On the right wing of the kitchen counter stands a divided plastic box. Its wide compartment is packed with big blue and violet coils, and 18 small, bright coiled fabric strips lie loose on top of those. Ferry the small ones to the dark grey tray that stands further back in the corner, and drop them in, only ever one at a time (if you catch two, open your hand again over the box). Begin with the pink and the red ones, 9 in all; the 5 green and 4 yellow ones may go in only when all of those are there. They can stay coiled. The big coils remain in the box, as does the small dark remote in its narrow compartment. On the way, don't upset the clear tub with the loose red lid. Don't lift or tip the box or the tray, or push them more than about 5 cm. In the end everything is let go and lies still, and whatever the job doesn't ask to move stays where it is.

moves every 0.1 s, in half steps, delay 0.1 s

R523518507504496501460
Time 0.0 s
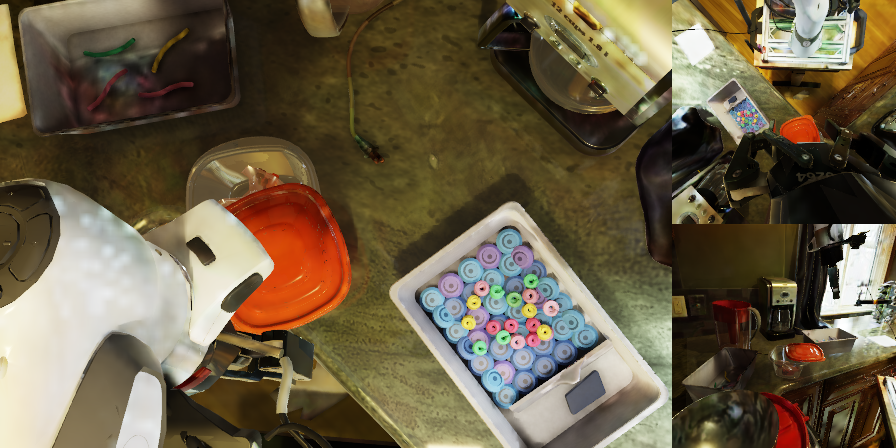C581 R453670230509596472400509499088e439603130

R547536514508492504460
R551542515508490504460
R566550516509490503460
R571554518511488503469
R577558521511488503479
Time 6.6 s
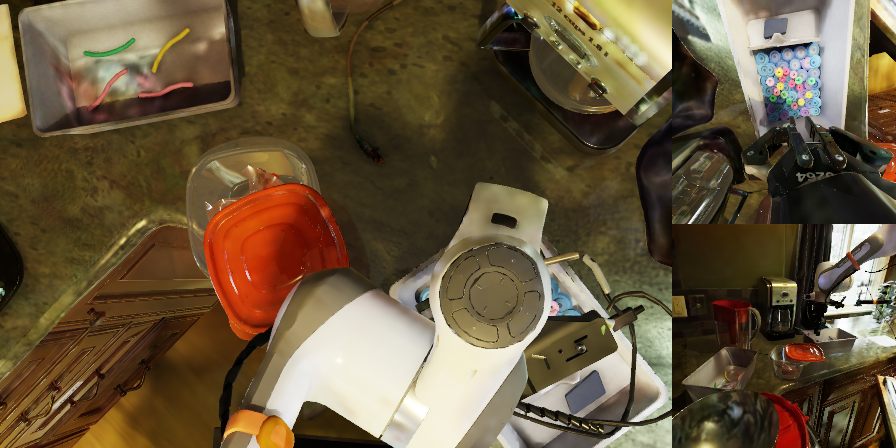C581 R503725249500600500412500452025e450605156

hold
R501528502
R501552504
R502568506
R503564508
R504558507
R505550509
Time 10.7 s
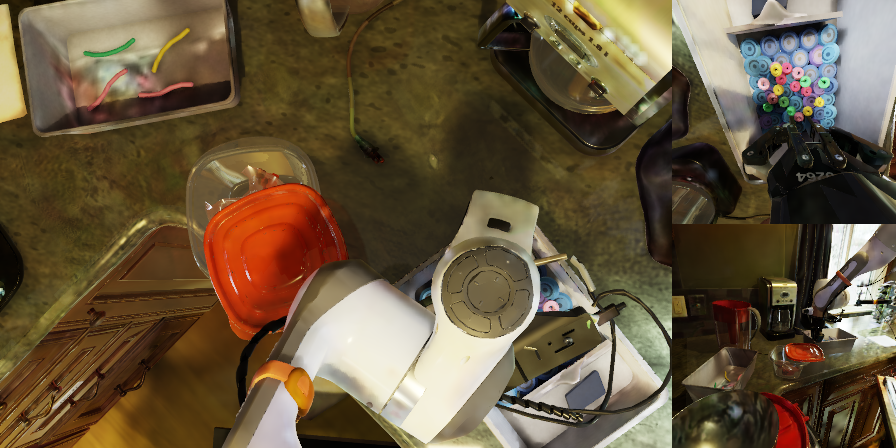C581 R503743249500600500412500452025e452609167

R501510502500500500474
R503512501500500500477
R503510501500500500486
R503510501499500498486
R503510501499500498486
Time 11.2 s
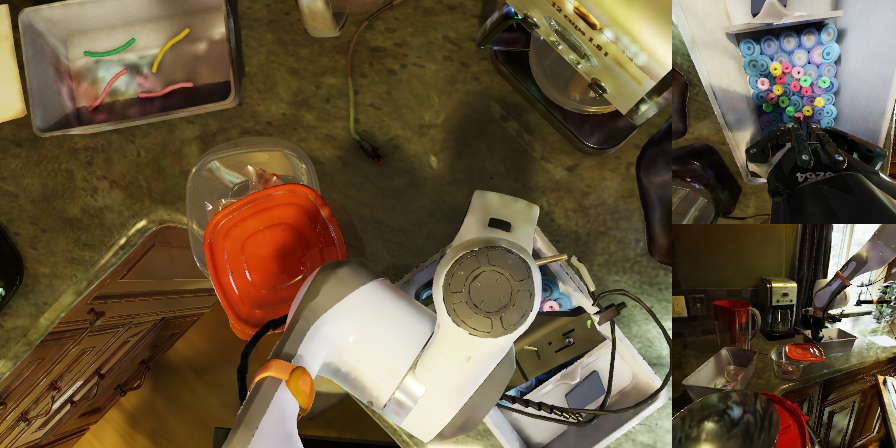C581 R503744249499600500412499452014e452609167

R503510501
R503510501
R503510501
R503508501
R503476501
R503442501
R500408500
R498378494
R494360487
R490356482
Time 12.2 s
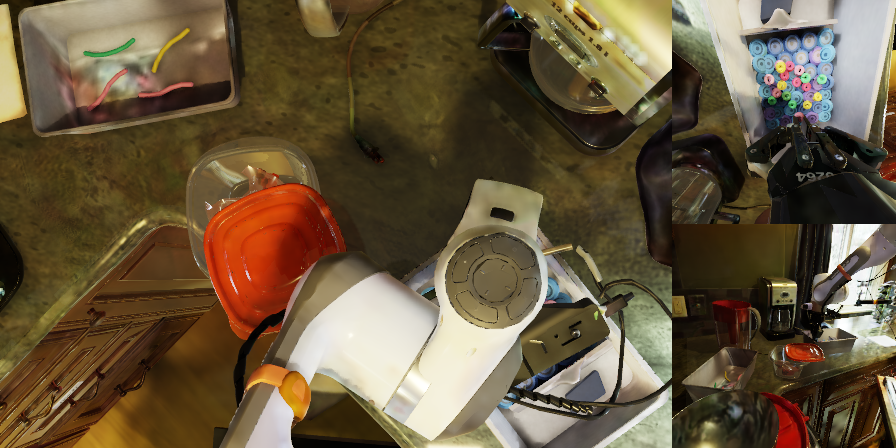C581 R503735251499600499413499451014e451608164

R491392480
R491430480
R494464481
R496482482
R496486482
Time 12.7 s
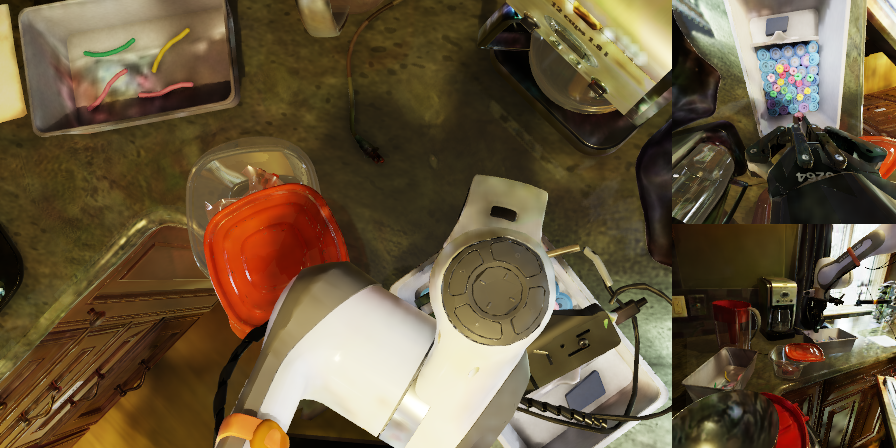C581 R503721250499600501413499451014e450605155

R497486484
R496486487
R494486489
R493490492
R494496494
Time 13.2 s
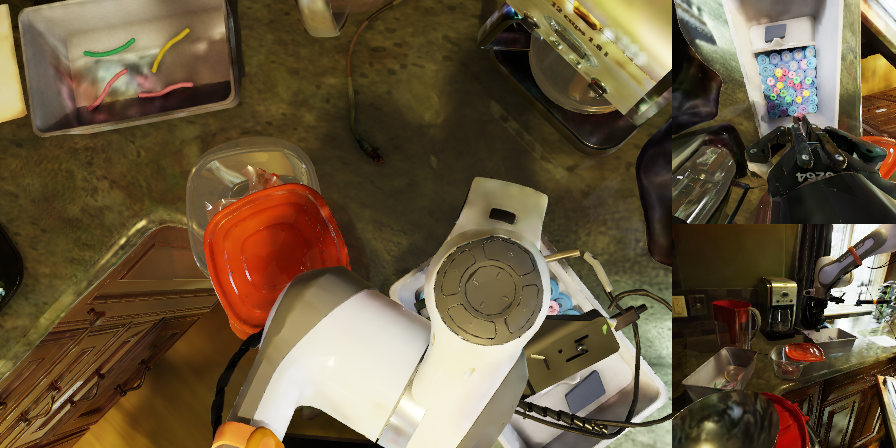C581 R503720249500600499412500452014e449605153

R495500497
hold
hold
R501502504
R503502503
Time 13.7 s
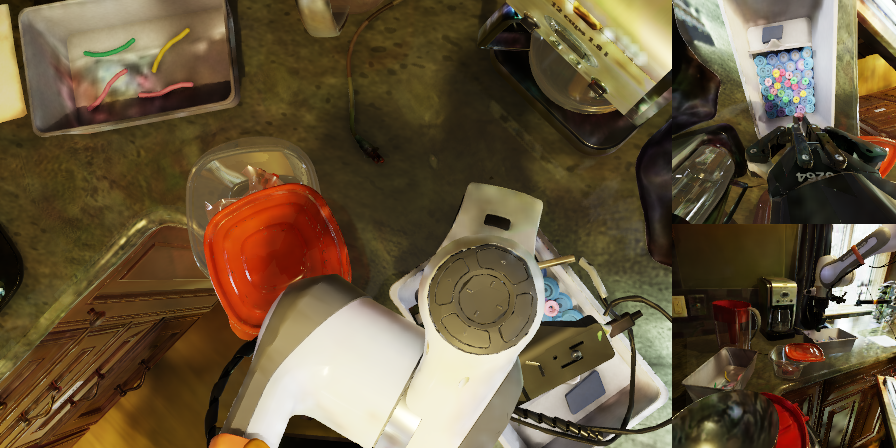C581 R502719248500600500412500452014e449604152

R503502503
R505502503
R505502503
R505502503
R503502503
R503502503
R501502504
R501502504
R482490521
R460480537
R440478554
R426480563
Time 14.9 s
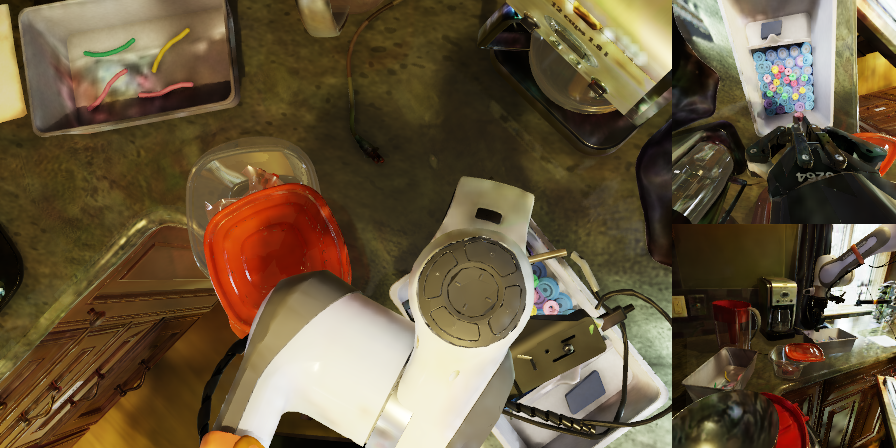C581 R499718250500600500412500452013e449604152

R422484562
R423490561
R425494561
R426498563
R424500563
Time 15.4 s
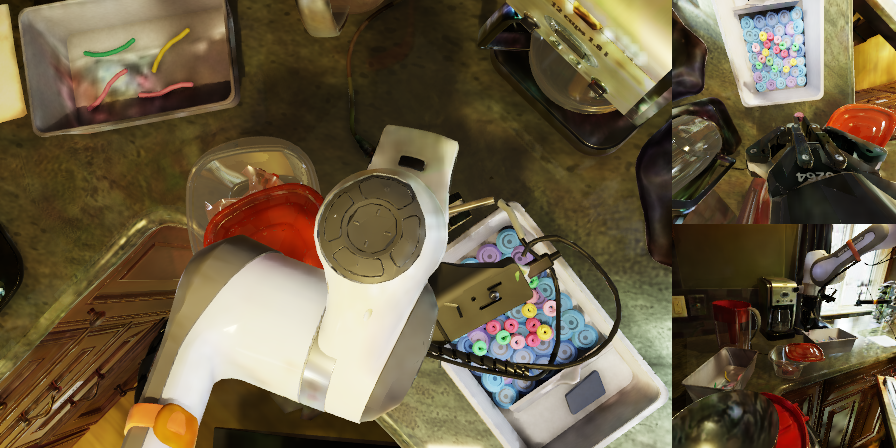C581 R484716262502600502413502451013e447605155

R423500566497502505490
R421500566497502505490
R421498566496502506490
R418498565496502506490
R419498567496502506490
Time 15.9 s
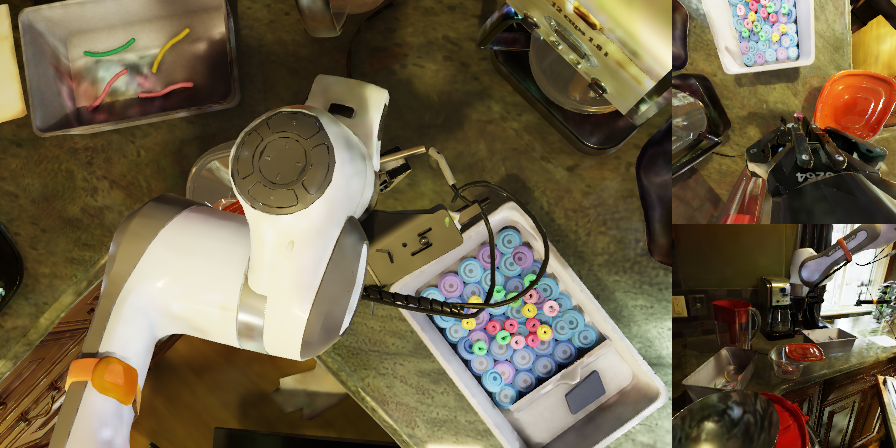C581 R470716273502600502413503451013e444606162

R419500567496504506490
R419500567495504504490
R419502567495504504490
R419502567495502504490
R419502567496502506490
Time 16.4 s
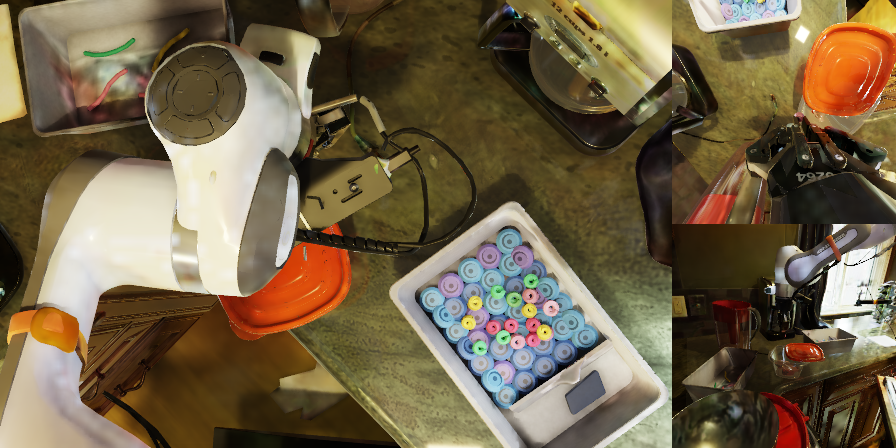C581 R456716284502600502413503451013e442609170

R420500569496502506490
R420500569496502506490
R418500570496502506490
R418500570496502506490
R416502570496504506490
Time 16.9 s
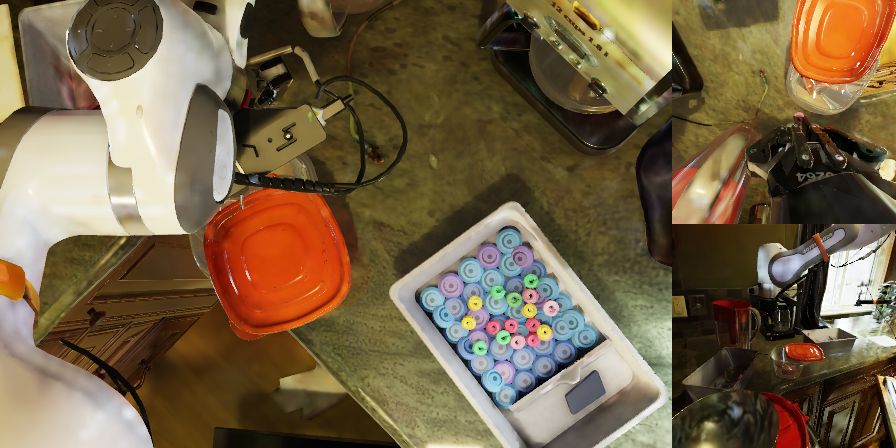C581 R441716296502600502413503451013e438613179

R416502570493504504490
R416504570493502504490
R418512570496502506490
R420520571496502506490
R422526568496502506490
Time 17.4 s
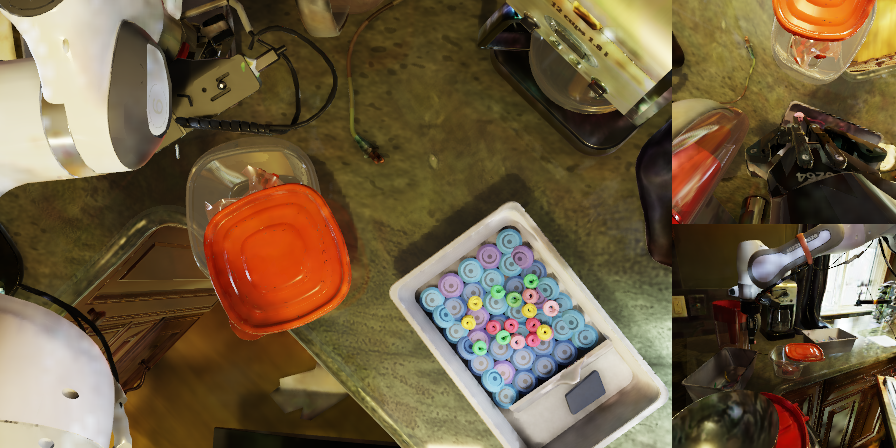C581 R426716307502600502413503451013e434620189

R432544561495502504490
R442558553495502504490
R451566544495502504490
R465556535495502504490
R477548527496504506490
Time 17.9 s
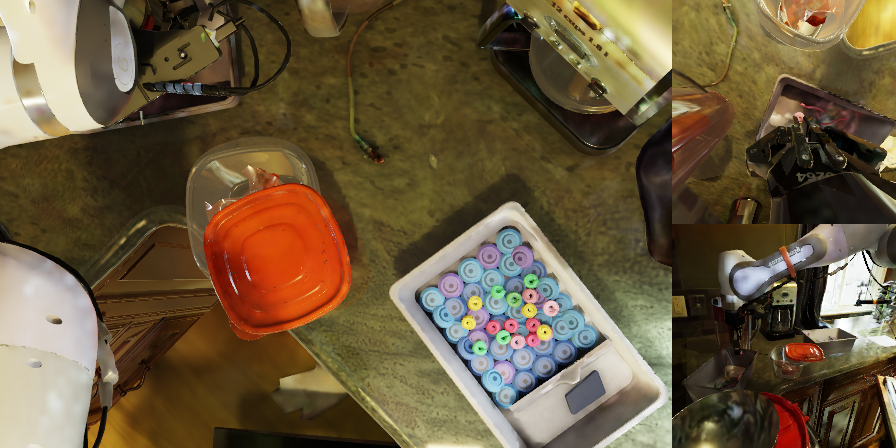C581 R415725316502600501413503451013e430629198

R484540522497504505490
R489534516499502504490
R488530515500502506490
R488526515500502506490
R488522515502502506490
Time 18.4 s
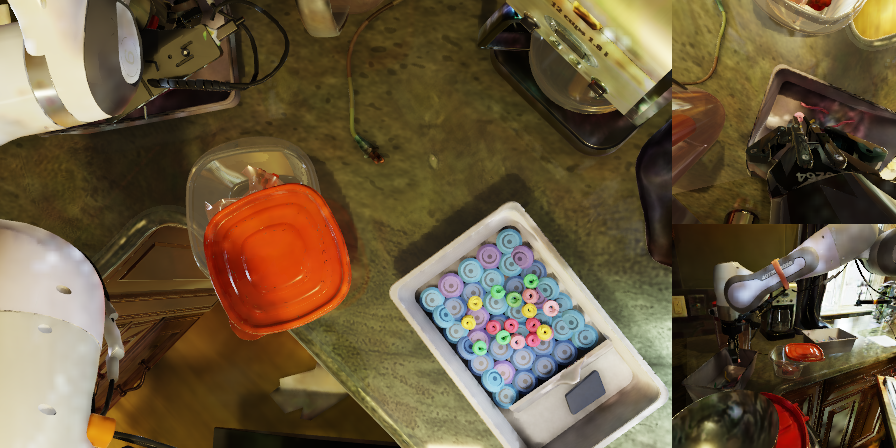C581 R414733317503600499413502451013e429634202

R488518515502502506490
R488518515502502506522
R489518512502502506522
R489518512502502506522
R489514512502502506513
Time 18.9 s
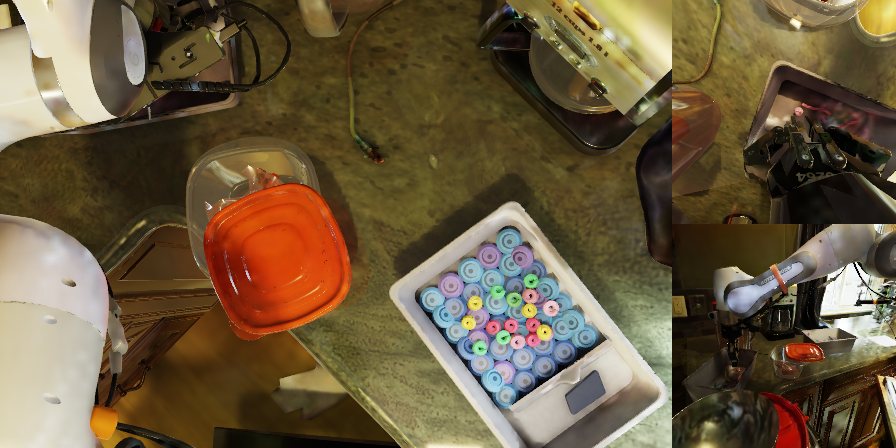C581 R414736318503600499413502451026e428635203

R491510511502502506505
R491506509500502506500
R491504509500502506500
R491502509500502506500
R491502509500502506500
R492502509500502506500
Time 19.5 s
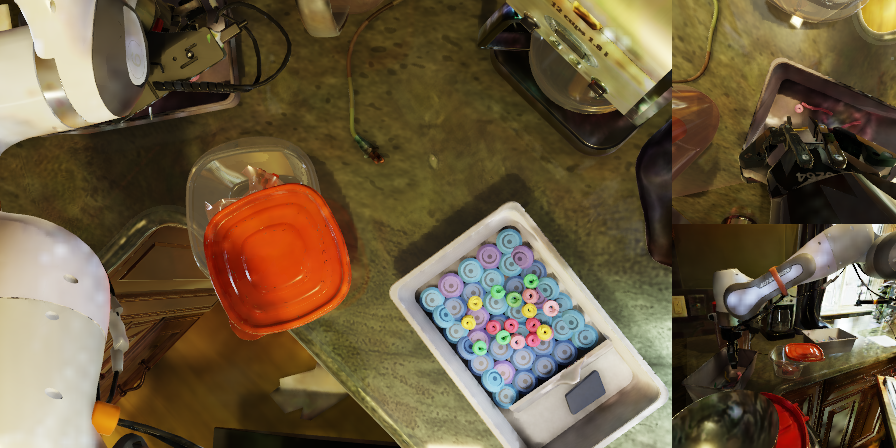C581 R413737318503600500413502451036e428636204

R496502508
R499502504
hold
hold
hold
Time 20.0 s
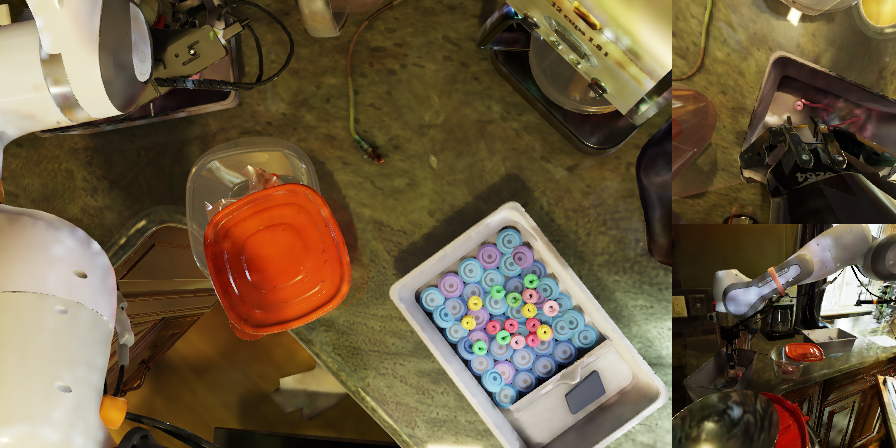C581 R413738319500600500412500452036e429637205

hold
hold
hold
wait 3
R506460494500500500488
R509422491500500500488
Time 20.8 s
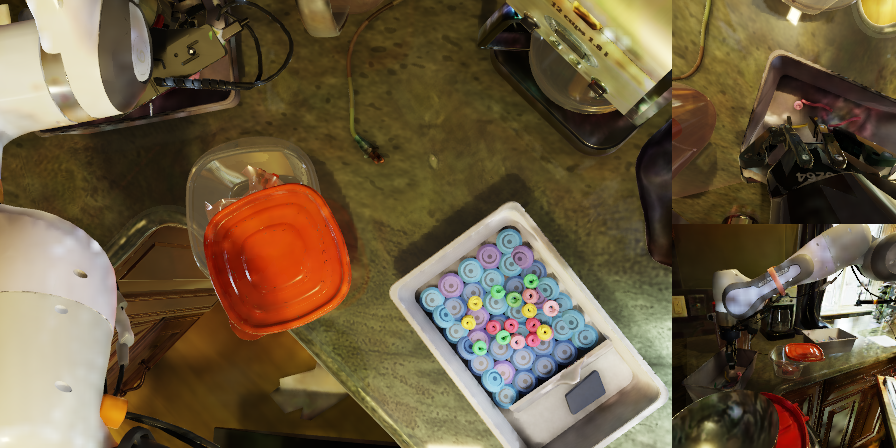C581 R412738319500600500412500452034e429637204

R528390472500494500491
R546368453499490498500
R565392434497486499500
R576426418497486499500
R579458408497486497500
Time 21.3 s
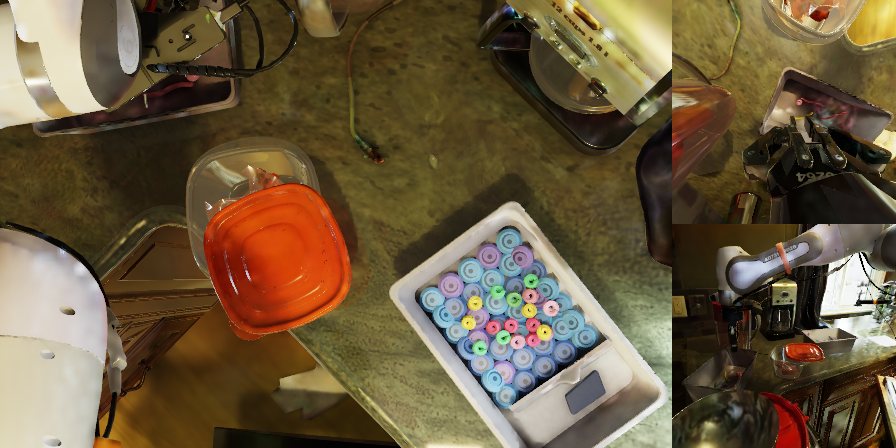C581 R418720318499600502414500449023e432630199

R579484402495486497500
R579494402497486499500
R578498405499486498500
R578500406504486499500
R579498408504486499500
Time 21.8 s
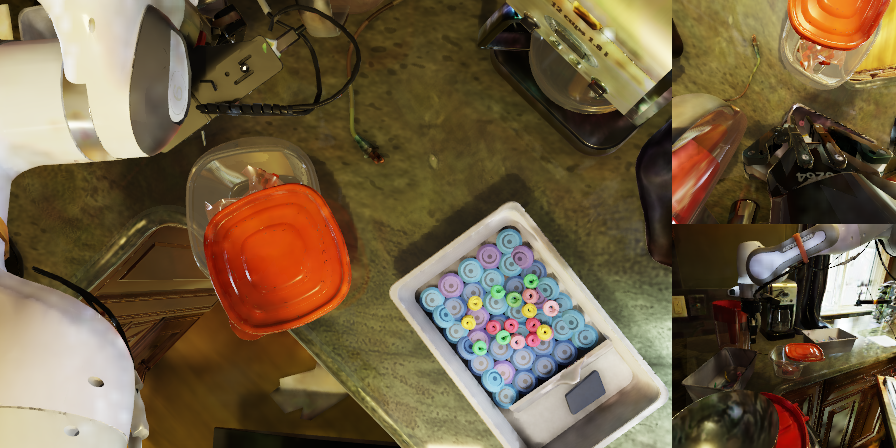C581 R432716305499600498418498443023e437620189

R579498408504486499500
R577498409504486499500
R575498410506486498500
R575498410506486498500
R575498410506486498500
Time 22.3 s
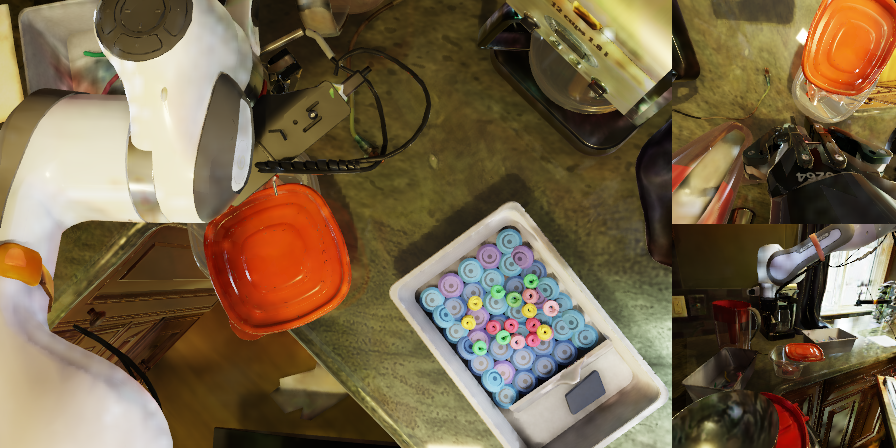C581 R446716292499600498422498437023e441613179

R575496410506486498500
R576498411506486498500
R574498412504486499500
R575498414504486499500
R573498415506486498500
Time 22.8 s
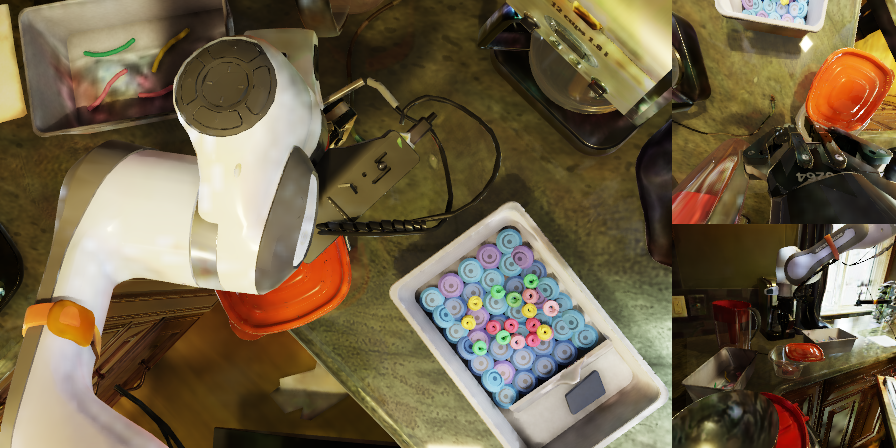C581 R459716281499600498427498432023e443609170

R573498417506486498500
R573500415506486498500
R573500415506486498500
R573500417505484496500
R573500417505484496500
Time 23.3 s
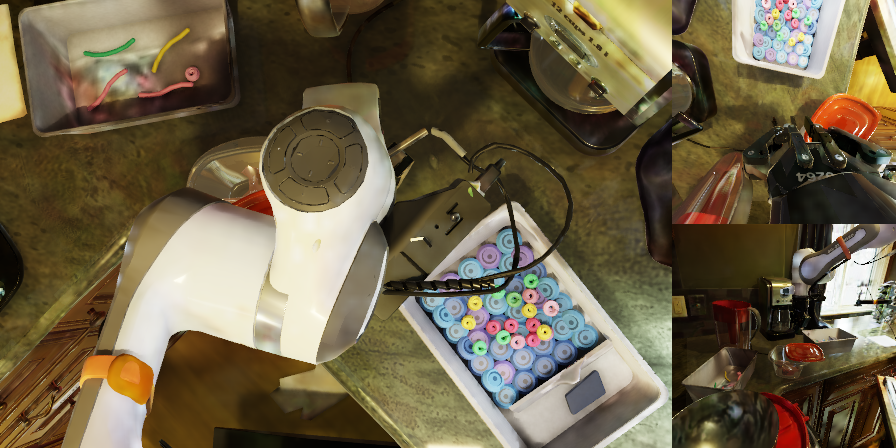C581 R475716267498600498432497427023e446606161

R571500417505484496500
R571500417505484496500
R571500417505484496500
R572500419505486496500
R570506420505486496500
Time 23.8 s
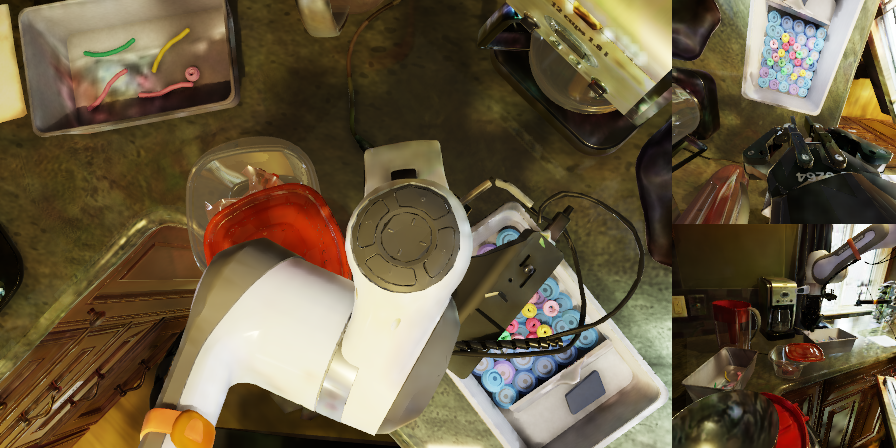C581 R489716254498600498438497422023e447604153

R567512423505486496500
R559516430505486496500
R544516441505488496500
R533522453504490494500
R522526463504492494500
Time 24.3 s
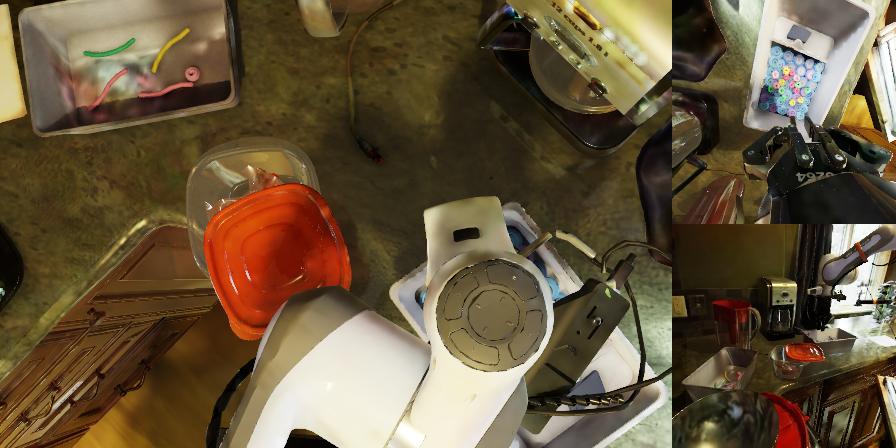C581 R501718243498600498442497418023e448604149

R517530469504494494500
R514528472503494497500
R515524474503494497500
R514522478503496497500
R515522480503496497500
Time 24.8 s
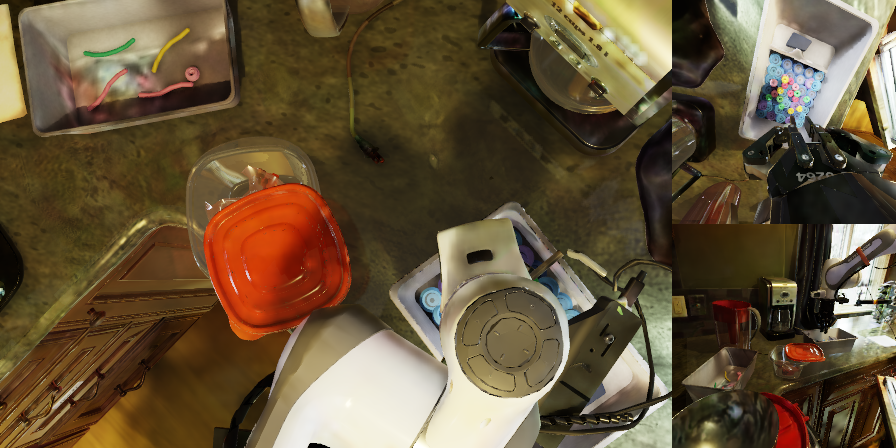C581 R504721240498600499444498417023e449604148

R513524481503496497500
R513526483503496497500
R511522484
R508518487
R505512490
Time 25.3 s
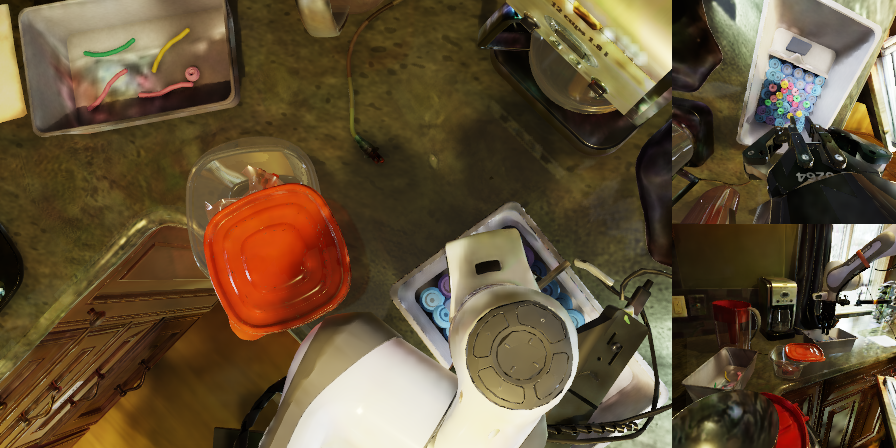C581 R506724238498600499444498417023e449604149

R504510492
R504510492
R501508491
R502506493
R501500496
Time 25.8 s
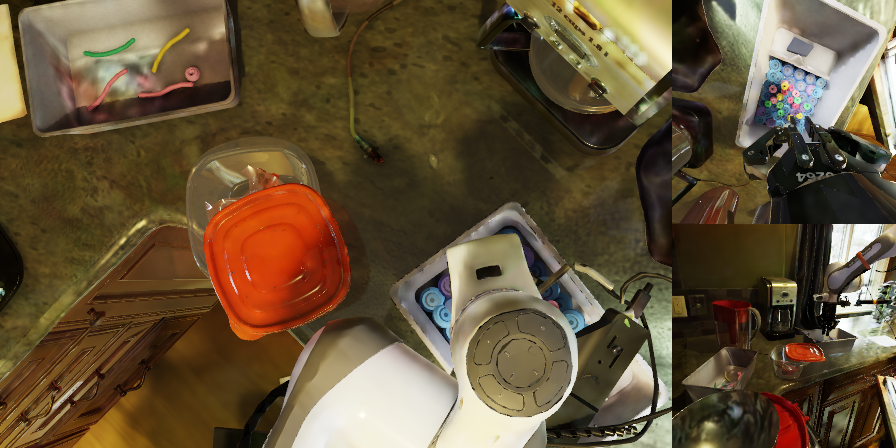C581 R506725237499600500445499417023e449604149

R501496497
R499494498
R499494498
R497496499
R497496499
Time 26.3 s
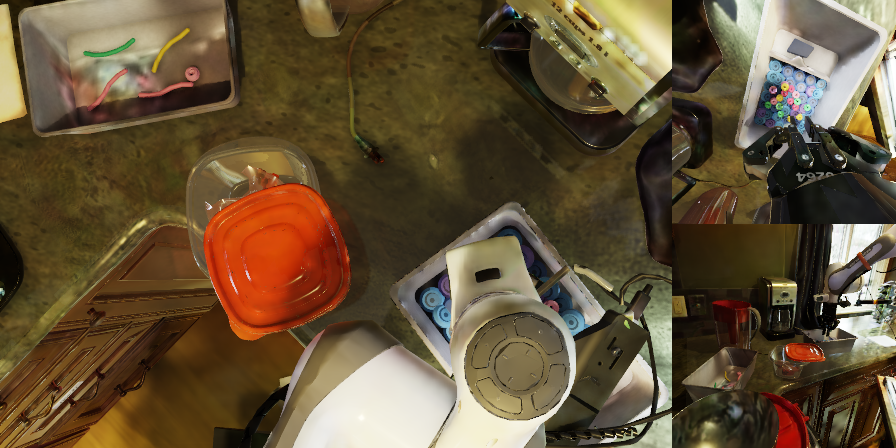C581 R507725237500600500445500416023e449604148

hold
hold
hold
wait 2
R501530502
R503560503
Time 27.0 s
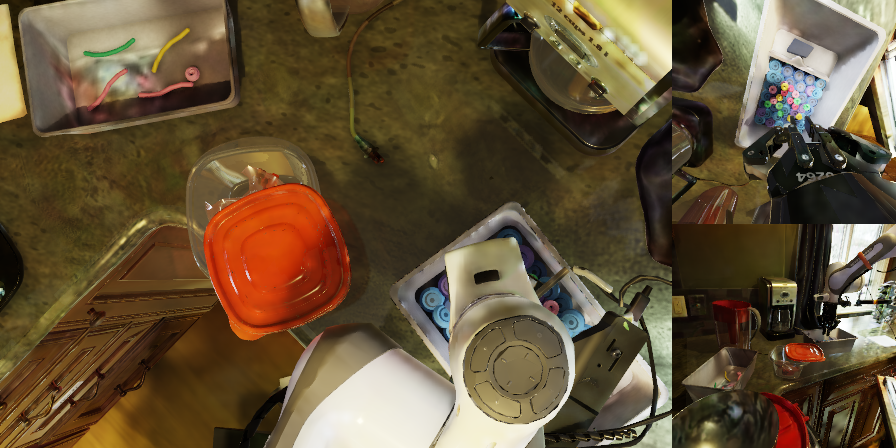C581 R506725237500600500445500416023e449604148

R504578507
R504590507
R501592508
R501576508
R499560509
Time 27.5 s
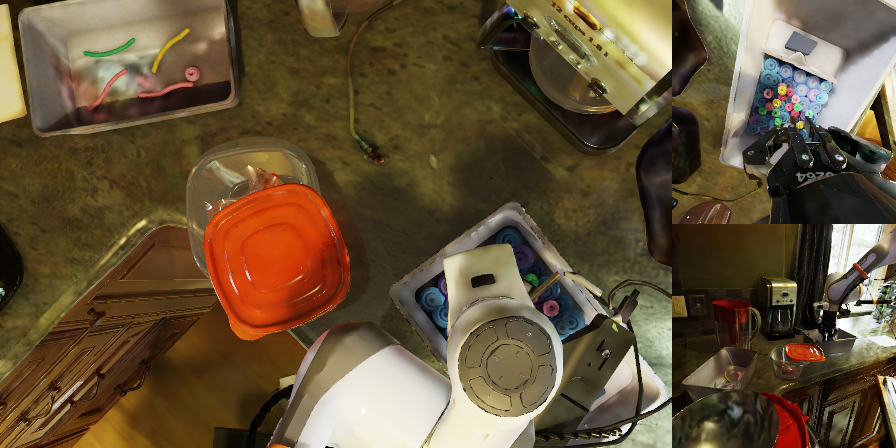C581 R506737235500600499445500416023e451605154

R500538513
R500522513
R499512515
R498510513
R498510513
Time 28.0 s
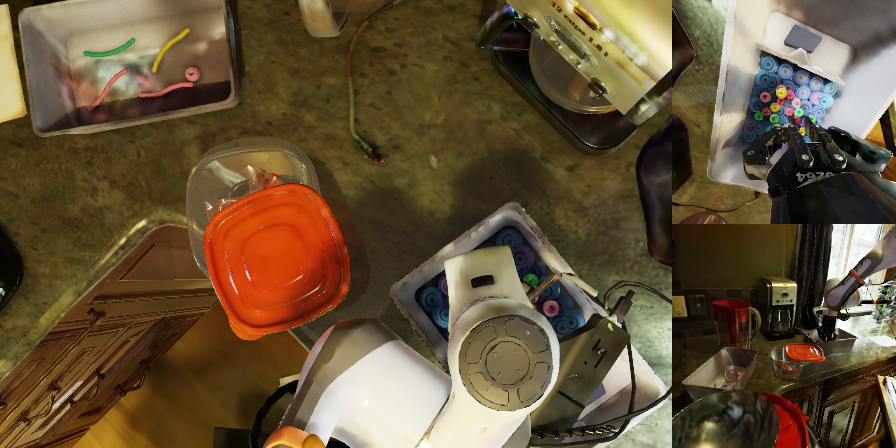C581 R506742235501600499445500416023e452606158

R498510513
R499510511
R501508508
R503512508
R502516506
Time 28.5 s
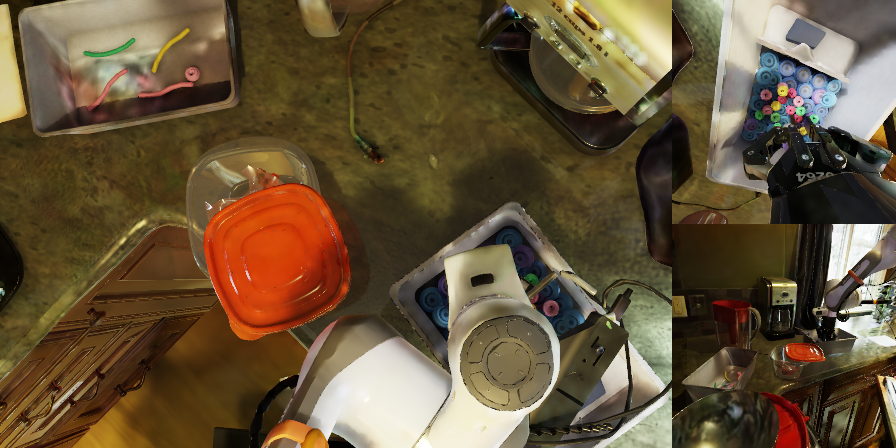C581 R506743236500600500445500416023e452606159

R503514503
R503510501
R503510501499500498476
R503510501499500498476
R503510501497500499479
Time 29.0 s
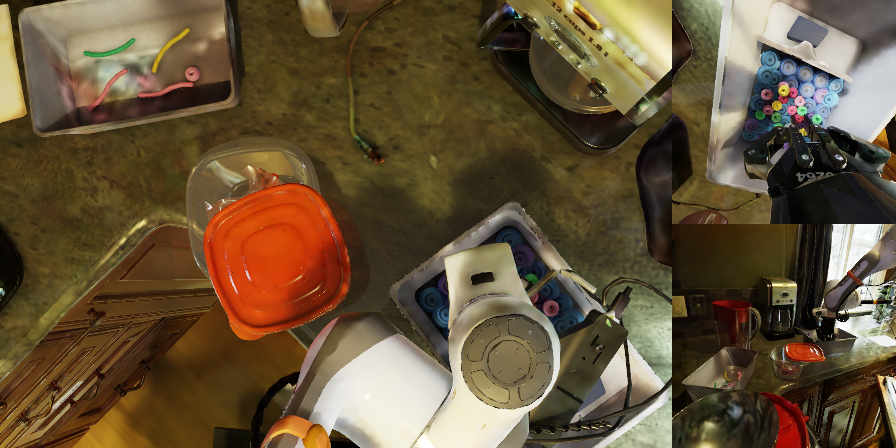C581 R506743237500600501445500416020e452606159

R502510499497500499487
R502510499497500499487
R502510499497500499487
R502510499
R502510499
R502510499
R502510499
R502472499
R503436501
R494400508
R484372509
R465362520
